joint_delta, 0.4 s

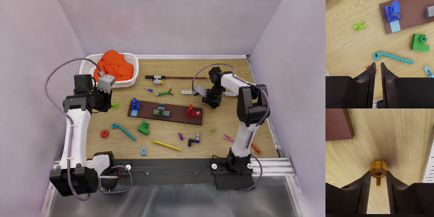R joints 8 113 78 -52 -6 -68, 354 -264 25, 2 12 -99, 97 -23 -1, 26. L joints 6 60 64 -57 18 23, 250 293 211, 59 -25 -77, -40 -92 0, 10. Camera -183 49 938, 49 -1 -87, -1 -100 1

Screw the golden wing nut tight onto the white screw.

R501487519466500501474 L500500500500500500501
